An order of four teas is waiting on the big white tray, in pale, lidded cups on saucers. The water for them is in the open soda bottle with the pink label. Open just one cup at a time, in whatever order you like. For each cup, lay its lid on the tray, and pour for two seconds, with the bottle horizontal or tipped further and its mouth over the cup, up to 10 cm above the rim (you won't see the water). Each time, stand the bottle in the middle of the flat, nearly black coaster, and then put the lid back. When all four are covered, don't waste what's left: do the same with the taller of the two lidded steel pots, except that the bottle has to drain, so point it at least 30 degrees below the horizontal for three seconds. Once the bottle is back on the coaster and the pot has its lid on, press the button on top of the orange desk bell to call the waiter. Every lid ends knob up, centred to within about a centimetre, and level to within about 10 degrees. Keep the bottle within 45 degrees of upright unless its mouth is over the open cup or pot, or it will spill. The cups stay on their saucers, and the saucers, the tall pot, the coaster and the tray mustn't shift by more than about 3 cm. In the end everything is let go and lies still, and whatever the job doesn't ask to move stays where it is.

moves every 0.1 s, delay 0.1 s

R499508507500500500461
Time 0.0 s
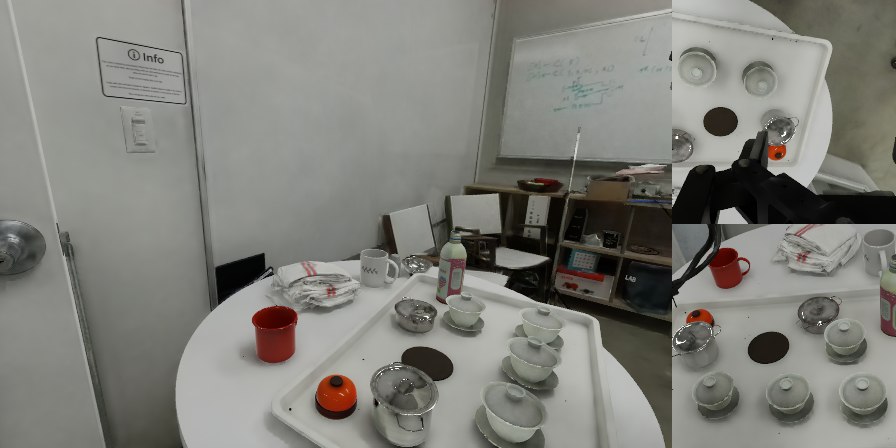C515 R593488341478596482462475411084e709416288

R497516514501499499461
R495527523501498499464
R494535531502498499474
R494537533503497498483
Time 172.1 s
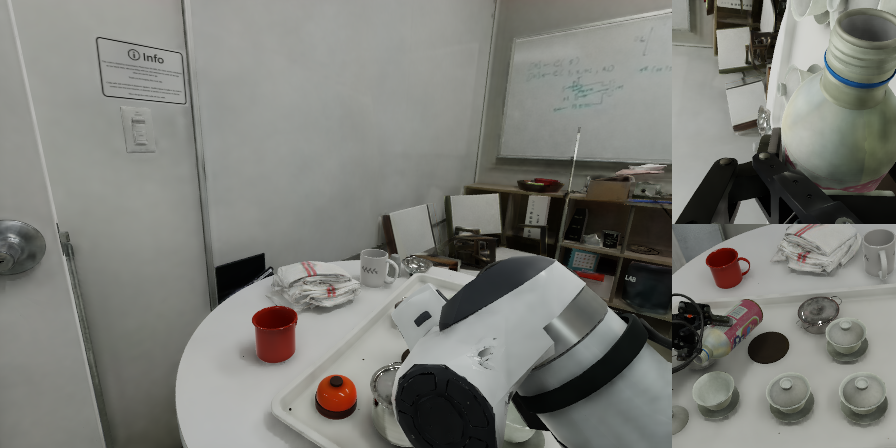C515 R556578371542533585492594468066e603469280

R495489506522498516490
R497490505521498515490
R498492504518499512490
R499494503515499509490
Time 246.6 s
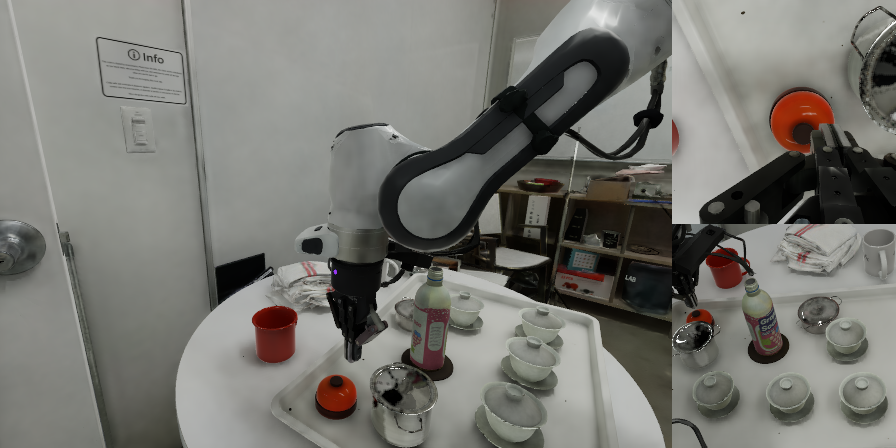C515 R507588363499600501557502418000e608465333

R489508498
R490508497498498498500
R491508497498498498500
R491509497
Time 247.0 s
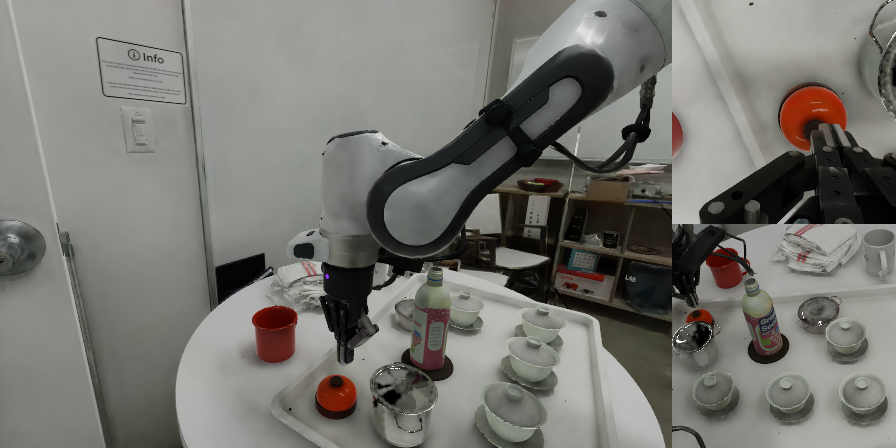C515 R504590364499600501557501418000e606470334

R492507497
R494505496
R496503496
R497502495
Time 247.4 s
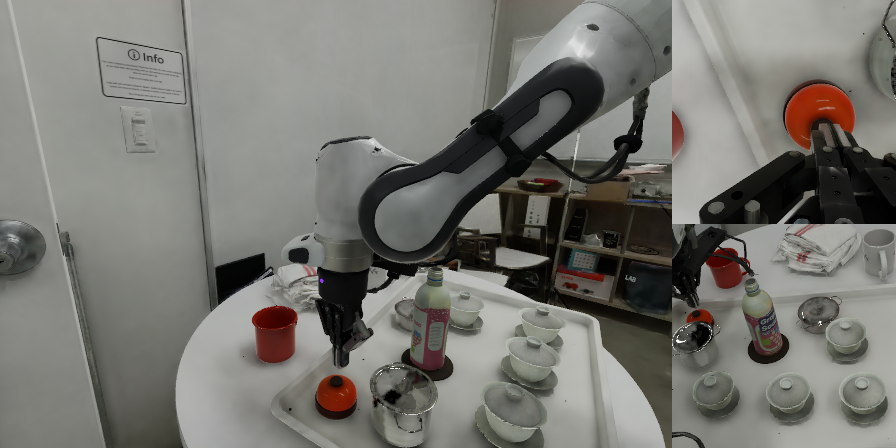C515 R503592365499600501557501418000e605473333

R498501495
R498501495
R499501496
hold
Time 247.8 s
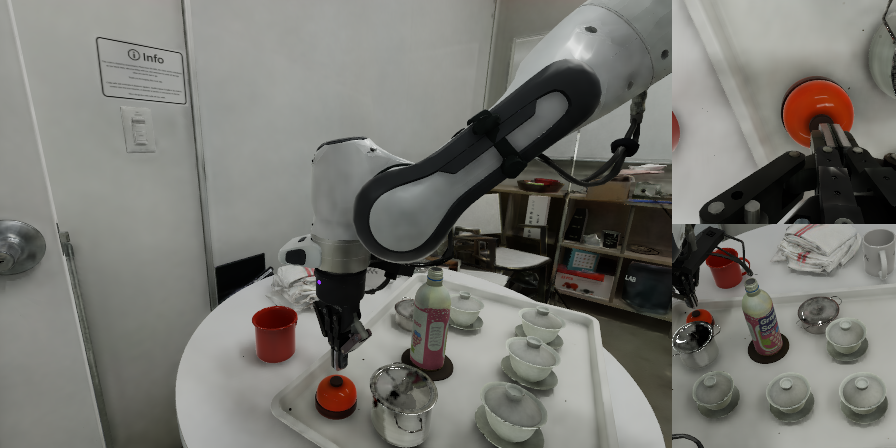C515 R502592363500600500558500419000e605474333

hold
hold
R501499502
hold
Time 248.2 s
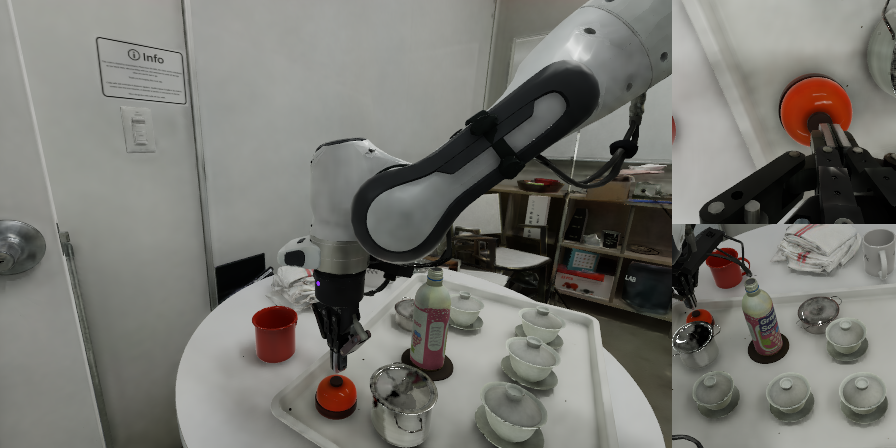C515 R502592363500600499559499419000e605475333

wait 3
R501503502
R500507505
R500512505
R500514503
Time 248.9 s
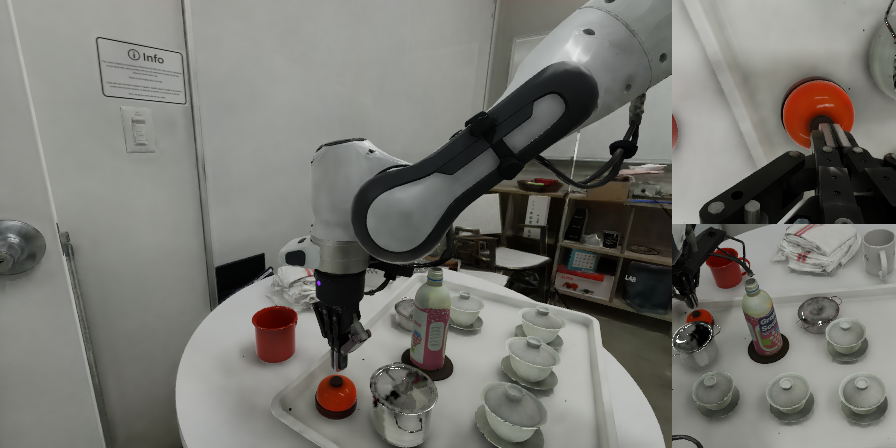C515 R502593364501600500558499419000e605475333

R499513502
R498512501
R497511501
R497509501
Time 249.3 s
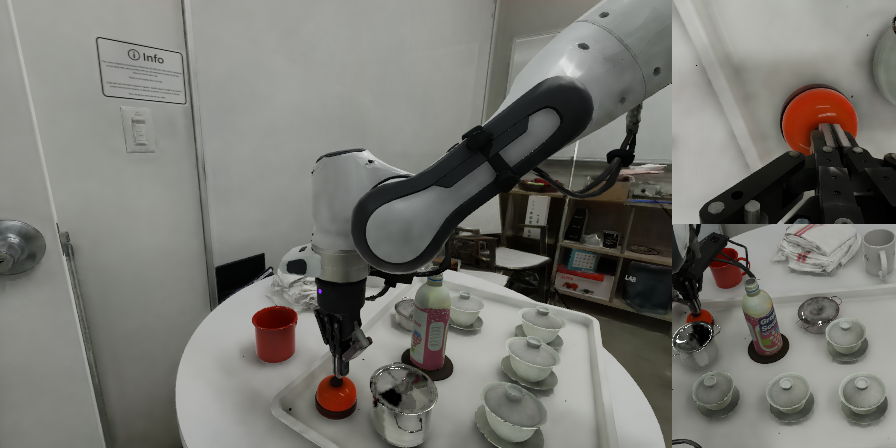C515 R503596364501600499558499419000e604478333

R498509501
R498509501
R498507501
R497506501
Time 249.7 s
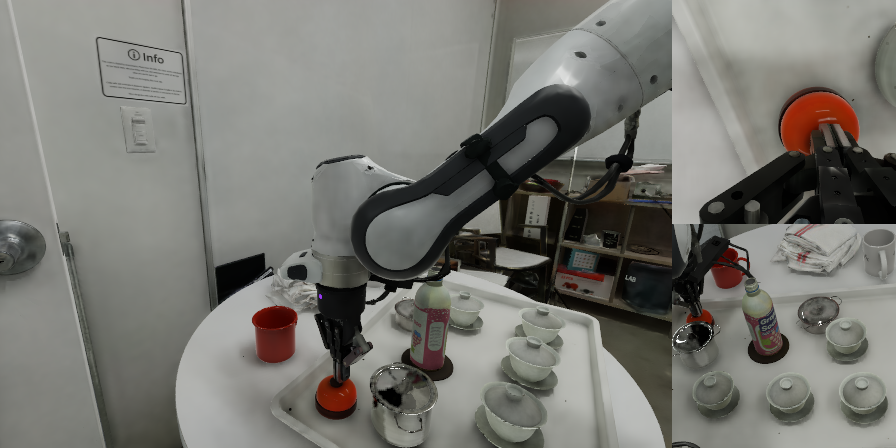C515 R503598364502600499558498419000e604479333

R497505501
R496504501
R496504501
R496504501
R497504501
R497504501
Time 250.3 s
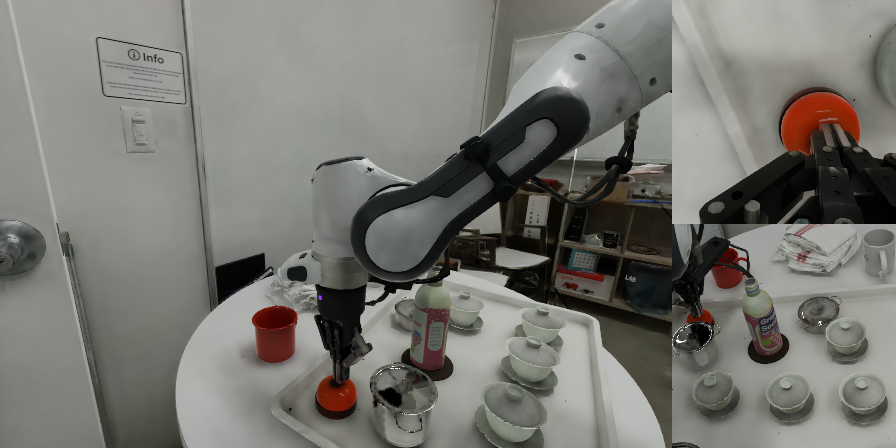C515 R503598364501600499558499419000e604480333

R499504501
R500504500
R500504500
R501504500
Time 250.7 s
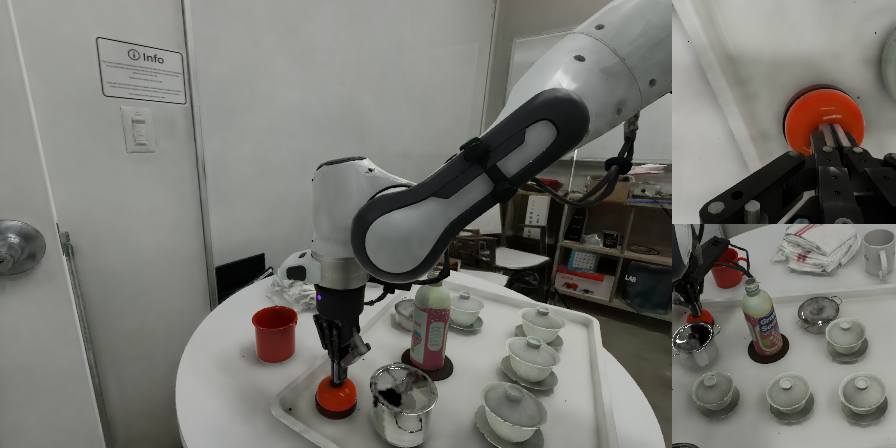C515 R502598365500600499558499419000e604480333

R501504500
R501503500
R501503500
R501503500
R501503500
R502494500
R503485499
R506468498
R510452497
R517434494500500499540
R524422491500500499540
